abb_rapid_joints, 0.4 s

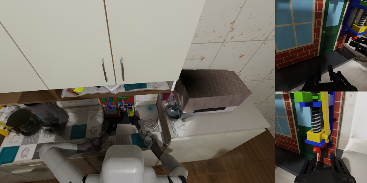R joints 20 21 -52 -72 31 -18 -9, 562 -17 86, 87 49 0, 49 -87 0, 32. L joints -73 54 126 -102 -84 -36 25, 503 140 80, 86 -43 -27, -40 -90 16, 18. Camera -78 -32 1231, 63 -2 -77, -1 -100 2
T_ROB_R: MoveAbsJ [20.1,21.1,-51.7,-72.4,30.6,-17.7,-9.2], vmax, fine, tool0;
T_ROB_R: g_MoveTo 32.1;
T_ROB_L: MoveAbsJ [-72.6,53.6,125.6,-102.3,-84.4,-35.7,24.9], vmax, fine, tool0;
T_ROB_L: g_MoveTo 18.1;

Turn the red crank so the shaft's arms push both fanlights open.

T_ROB_R: MoveAbsJ [22.4,18.5,-51.7,-68.1,30.7,-18.0,-8.1], vmax, fine, tool0;
T_ROB_R: g_MoveTo 32.2;
T_ROB_L: g_MoveTo 17.6;
